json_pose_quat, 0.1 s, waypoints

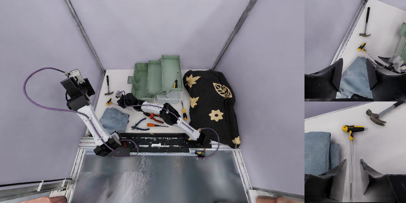R 324 334 70, 34 88 -33, 93 -36 0, 30. L 249 455 367, 77 37 -52, 43 -90 0, 49. Camera -177 29 982, 49 2 -87, 1 -100 -2
{"right": {"position": [0.324, 0.334, 0.070], "rotation": [0.329, -0.672, -0.461, -0.478], "gripper": 0.030}, "left": {"position": [0.249, 0.455, 0.367], "rotation": [0.108, -0.850, -0.190, -0.479], "gripper": 0.049}}

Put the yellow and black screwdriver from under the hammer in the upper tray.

{"right": {"position": [0.319, 0.340, 0.023], "rotation": [0.327, -0.675, -0.462, -0.473]}, "left": {"position": [0.248, 0.455, 0.367], "rotation": [0.106, -0.851, -0.190, -0.478], "gripper": 0.050}}
